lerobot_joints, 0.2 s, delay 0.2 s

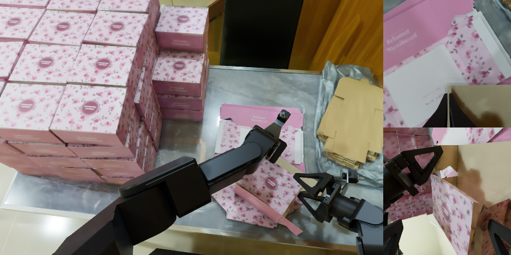R joints 7 24 -1 -92 -94 -8 58, 360 -220 110, 49 77 -41, -22 -34 -91, 99. L joints 40 10 -64 52 35 22 -52, 496 -141 68, 41 -25 -88, -53 -85 0, 2. Camera 132 -3 834, 46 12 -88, 14 -99 -6
{"right_j1.pos": 7.0, "right_j2.pos": 24.3, "right_j3.pos": -1.4, "right_j4.pos": -91.8, "right_j5.pos": -94.1, "right_j6.pos": -8.3, "right_j7.pos": 58.1, "right_grip.pos": 99, "left_j1.pos": 39.7, "left_j2.pos": 9.8, "left_j3.pos": -64.2, "left_j4.pos": 52.2, "left_j5.pos": 35.1, "left_j6.pos": 21.8, "left_j7.pos": -51.6, "left_grip.pos": 2}

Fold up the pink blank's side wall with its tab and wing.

{"right_j1.pos": 6.6, "right_j2.pos": 23.8, "right_j3.pos": -0.9, "right_j4.pos": -92.0, "right_j5.pos": -93.5, "right_j6.pos": -8.9, "right_j7.pos": 57.6, "right_grip.pos": 100, "left_j1.pos": 39.7, "left_j2.pos": 10.2, "left_j3.pos": -64.2, "left_j4.pos": 52.2, "left_j5.pos": 35.4, "left_j6.pos": 21.5, "left_j7.pos": -51.7, "left_grip.pos": 0}
